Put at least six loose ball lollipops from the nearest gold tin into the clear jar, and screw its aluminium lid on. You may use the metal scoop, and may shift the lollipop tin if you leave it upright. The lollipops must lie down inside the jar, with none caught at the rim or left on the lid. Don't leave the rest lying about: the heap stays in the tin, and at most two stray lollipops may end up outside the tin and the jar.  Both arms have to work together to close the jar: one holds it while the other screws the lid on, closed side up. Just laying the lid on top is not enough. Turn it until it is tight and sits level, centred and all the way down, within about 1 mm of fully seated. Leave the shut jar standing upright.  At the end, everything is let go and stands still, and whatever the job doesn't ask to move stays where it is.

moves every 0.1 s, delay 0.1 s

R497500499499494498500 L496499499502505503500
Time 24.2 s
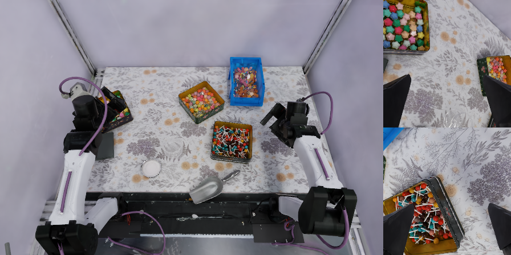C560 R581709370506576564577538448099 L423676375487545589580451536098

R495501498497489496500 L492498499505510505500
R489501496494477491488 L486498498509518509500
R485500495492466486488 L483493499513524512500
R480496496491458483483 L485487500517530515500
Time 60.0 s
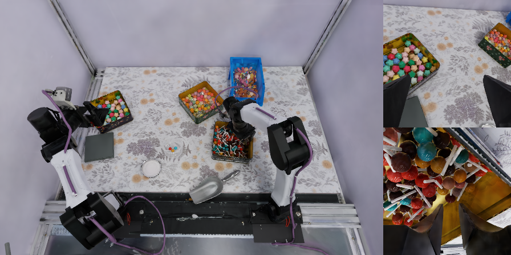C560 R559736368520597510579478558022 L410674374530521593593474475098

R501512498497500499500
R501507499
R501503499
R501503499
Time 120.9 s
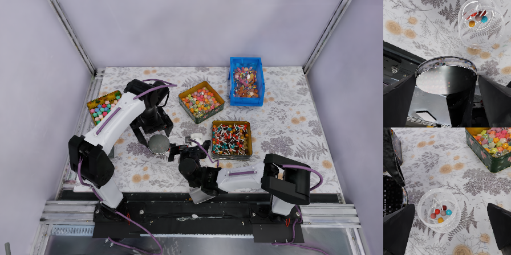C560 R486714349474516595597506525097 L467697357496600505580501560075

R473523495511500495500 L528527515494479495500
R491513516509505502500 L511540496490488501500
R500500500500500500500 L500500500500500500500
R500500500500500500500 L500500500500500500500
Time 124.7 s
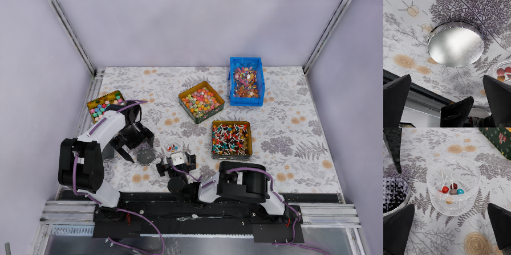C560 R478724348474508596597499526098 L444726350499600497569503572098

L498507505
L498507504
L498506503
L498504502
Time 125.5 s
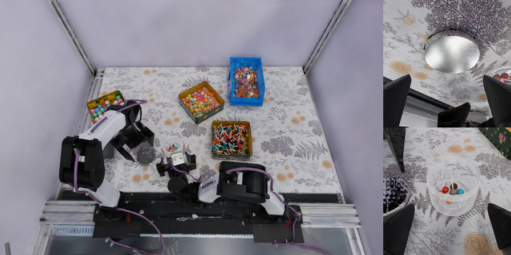C560 R478724348474508596597499526098 L443728352498600497569503573098

hold
R498504509 L500507504501499499500
R496508519 L501515509502499498500
R494512527 L501521509
R493513535501499500500 L502522508
R494512530 L503519507
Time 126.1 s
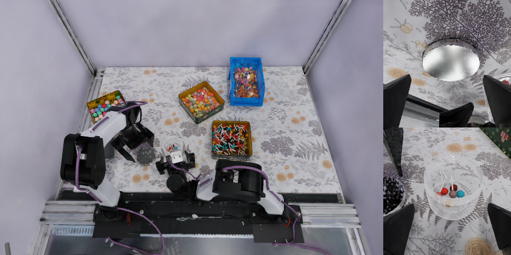C560 R478728353476509597597498524098 L443733353498600497568503573098

R492510521501498502500 L504515506502500498500
R492509512501497502500 L503510506
R492509508501497503500 L503505504
R493510508501497503500 L503501504
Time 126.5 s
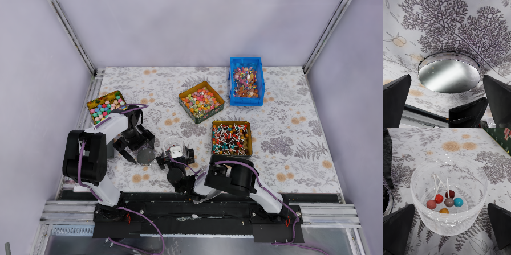C560 R477733358476509597597497525098 L443737354498600498568503573098

R496511509501498502500 L503500502
R497506508501498502500 L503500501
R498502506 L503500501
R499501504 L503499500
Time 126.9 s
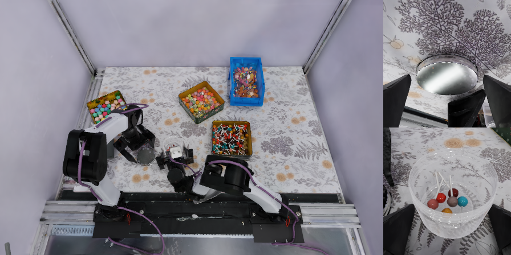C560 R476736359475508597597499525098 L443737354499600499568502573098

R500501503 L502499500
R500501503
R500501503
R500501502
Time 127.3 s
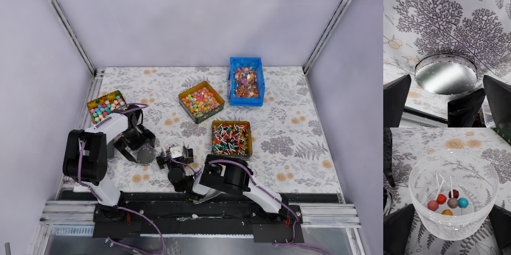C560 R476736360474508596597499526098 L443737354499600499568501573098

hold
hold
hold
hold
R501501500500500500472 L502502497
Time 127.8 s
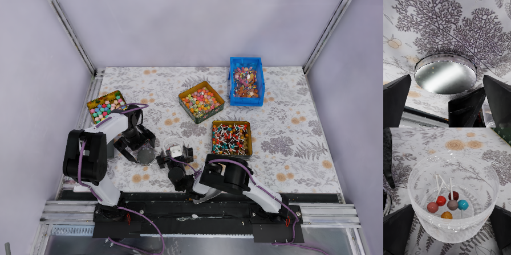C560 R476736360474508596596499526098 L443737354500600499568501573098

R501501500500500500472 L504504495
R501501500500501500479 L503503495
R501501500500501500486 L503502497
R501501500500501500486 L503500500502500500476
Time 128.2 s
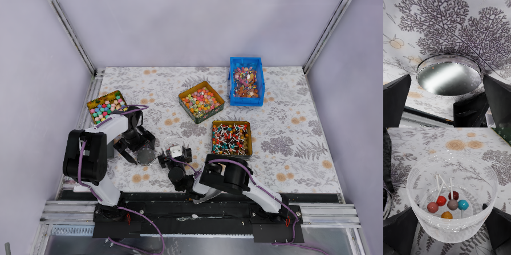C560 R475736360474508596596499527084 L443738353500600497568502574098

R501501499500500500486 L503499501502500500476
L503499500502500500482
L503499500502500500489
L503499500502500500489
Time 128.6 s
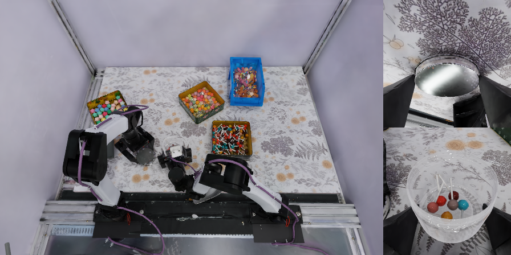C560 R475736360474507596596499527084 L443738353500600498568502574085

L503499500501500500489
L503489500
L502479501
L504463501
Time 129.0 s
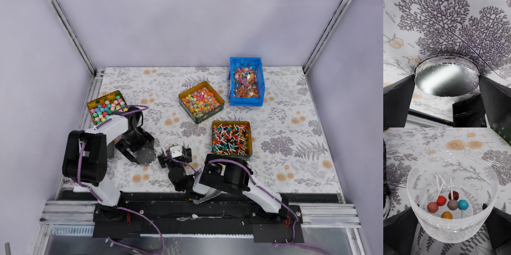C560 R475736360474507596596499527084 L444738353500600499567501574085

L505447503
L507433504
L509426500
L515434497
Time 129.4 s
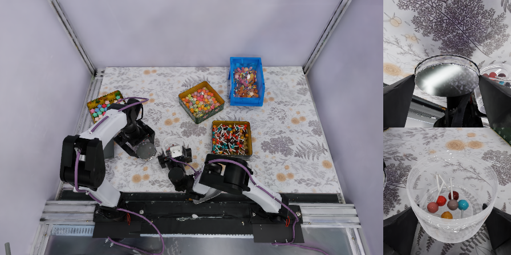C560 R475736360474507596596499527084 L446725356500600502568498574085

L522444494495500501490
L537464495494500501490
L548481499493499502490
L554497504493498502490
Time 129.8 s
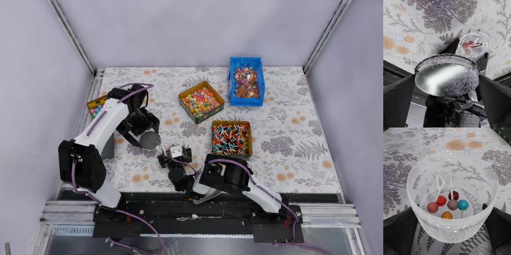C560 R475736360474507596596499527084 L457707358501600505570495572085

L553505508493496502490
L541508508495495502490
L531509508497495501490
L516506505498496501490
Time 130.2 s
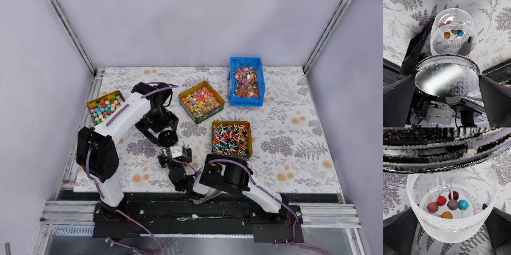C560 R476736360474507596596499527084 L473710360500600500570500572085

L507503504498497501490
L503500506
L502499506
L501499504
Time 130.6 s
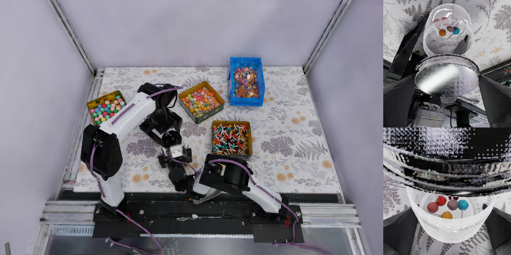C560 R476736360474507596596499527084 L474710360500600499568500574085

L501500504
L500500503
hold
L498500499
